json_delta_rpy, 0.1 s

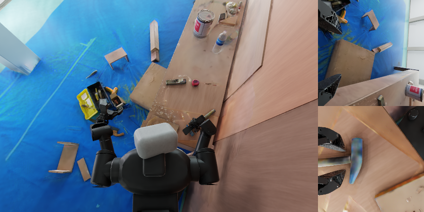R 310 -314 15, 3 -4 -100, 82 58 0, 45. L 490 325 142, 79 -25 -56, -28 -96 2, 92. Camera 15 -19 1294, 37 0 -93, -2 -100 0

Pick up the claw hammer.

{"right": {"position": {"x": 0.2, "y": -0.1, "z": 0.5}, "grip": 0.47}}
